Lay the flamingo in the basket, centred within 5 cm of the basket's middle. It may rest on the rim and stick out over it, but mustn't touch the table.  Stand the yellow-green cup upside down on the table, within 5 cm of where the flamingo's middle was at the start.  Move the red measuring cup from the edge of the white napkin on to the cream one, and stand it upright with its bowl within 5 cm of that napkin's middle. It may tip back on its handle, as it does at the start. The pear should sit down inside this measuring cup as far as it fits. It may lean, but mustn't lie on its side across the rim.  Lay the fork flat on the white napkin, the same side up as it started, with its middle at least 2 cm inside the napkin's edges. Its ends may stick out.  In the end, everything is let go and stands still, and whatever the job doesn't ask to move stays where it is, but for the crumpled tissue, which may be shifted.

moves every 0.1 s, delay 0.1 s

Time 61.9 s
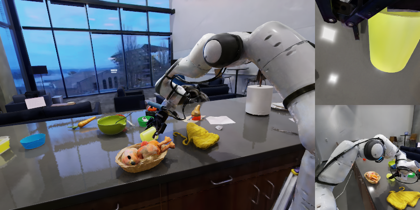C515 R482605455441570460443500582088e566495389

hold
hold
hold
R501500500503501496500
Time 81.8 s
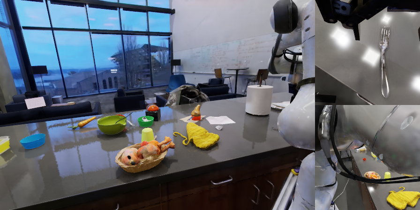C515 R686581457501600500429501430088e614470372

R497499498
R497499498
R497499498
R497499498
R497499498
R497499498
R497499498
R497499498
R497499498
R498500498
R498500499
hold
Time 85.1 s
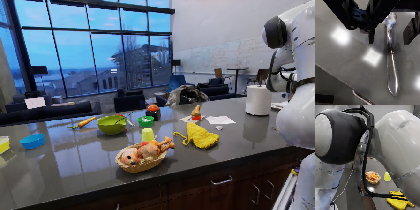C515 R688606455500600500429500429050e616479383

R510510508
R510508508
R511508508
R510507507500499500460
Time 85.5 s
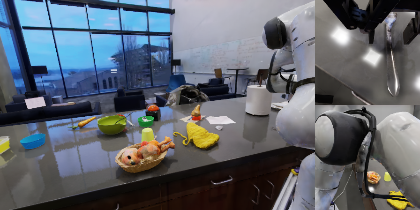C515 R689607456500600500430500429050e617480384

R507506505500499500460
R504504503500500500460
R500501502500500500463
R498499500500500500472
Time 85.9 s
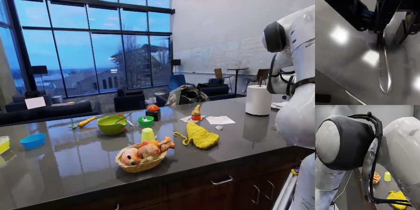C515 R691609458500600500430501429023e618482386

R498498499500500500482
R498499498500500500491
R498499498500500500491
R498499498500500500491
R498499498
R498499498
R498499498
R498499498
R498499498
R498499498
R498499498
R498499498
R498499498
R498499498
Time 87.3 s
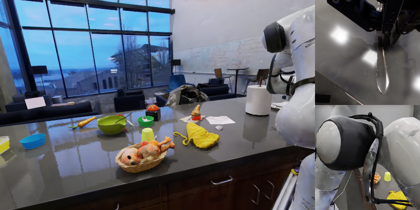C515 R691609458500600501430501429009e618482386

hold
hold
hold
R502499500
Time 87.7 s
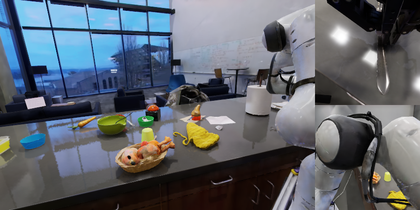C515 R690609457500600501430500429009e618481386

R502499500
R502499500
R502499500
R502499500
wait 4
R499491502
R497482504
R492470508
R487461511
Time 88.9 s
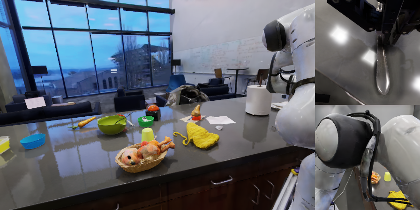C515 R691607458501600501431502428009e617480385

R477465517
R469473523498502502491
R464485527498502502491
R462495530497502502491
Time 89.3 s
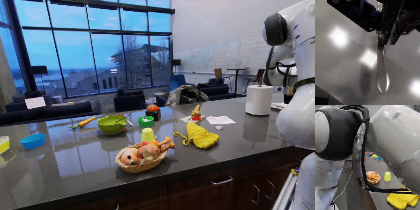C515 R685597464501600503432503427009e614477382

R463501531497502501491
R464503532497503501491
R465504533497503501491
R466505534496502500491
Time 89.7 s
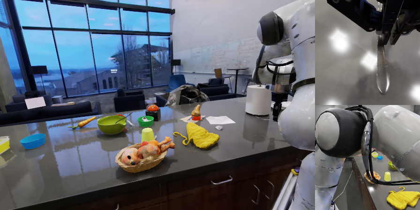C515 R672595472500600503431503427009e610477382

R467506535496502500491
R467507536496502500491
R467508536497502500491
R467508536497502500491
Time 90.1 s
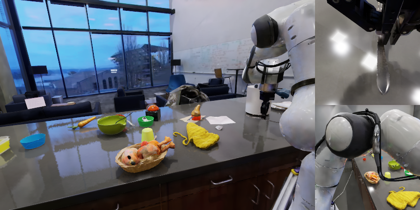C515 R661594481500600503432503427009e607479385

R466508536497503500491
R466508537496503500491
R465508537496503501491
R465509538496502501491
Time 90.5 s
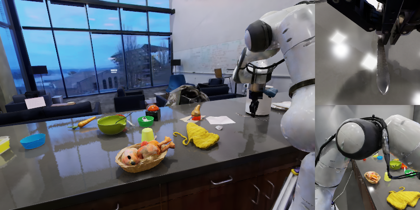C515 R650594490501600503431503427009e603482388

R465509538497502500491
R465510538497502500491
R464510538497503500491
R464511538497503501491
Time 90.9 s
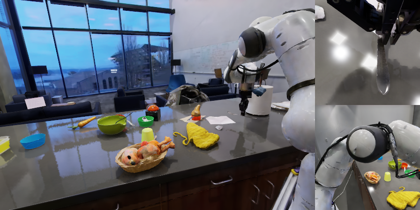C515 R639594500501600503432503427009e600486393

R464511538497503501491
R464511538497502501491
R463511538497502501491
R462512539497502501491
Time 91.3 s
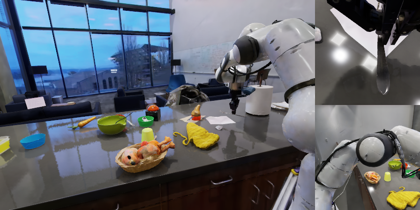C515 R627594510501600503432503427009e597493398

R464517537497503501491
R467521534497503501491
R475523527497503501491
R483528519497502502491
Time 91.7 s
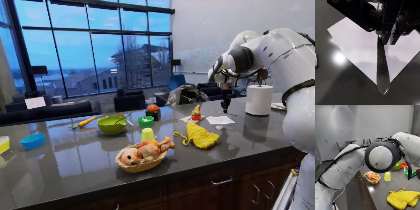C515 R618595518502600503432503427009e595499402

R490530513497502502491
R493529508497503503491
R495527506498503503491
R495524505498503503491
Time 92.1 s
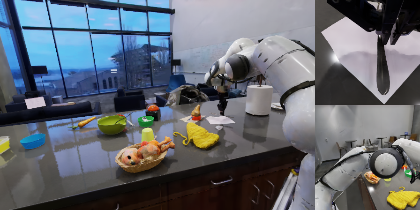C515 R615600521503600502432503427009e594505405

R496521505498503503491
R496520505499503503491
R496521505499503503491
R497521505499503503491
